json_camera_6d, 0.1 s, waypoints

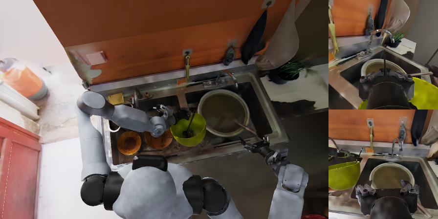R 436 132 1027, -25 -47 85, 95 -30 11, 90. L 193 -7 1178, 79 -31 52, 60 53 -60, 5. Camera 1409, -1 -41 -91
{"right": {"position": [0.436, 0.132, 1.027], "rotation": [-0.202, -0.829, -0.521, 0.948, -0.299, 0.110], "gripper": 0.090}, "left": {"position": [0.193, -0.007, 1.178], "rotation": [0.086, -0.792, -0.605, 0.600, 0.526, -0.603], "gripper": 0.005}}

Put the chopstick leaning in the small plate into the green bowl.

{"right": {"position": [0.436, 0.132, 1.027], "rotation": [-0.202, -0.829, -0.521, 0.948, -0.299, 0.110], "gripper": 0.090}, "left": {"position": [0.194, 0.001, 1.181], "rotation": [0.077, -0.779, -0.623, 0.590, 0.539, -0.601], "gripper": 0.000}}
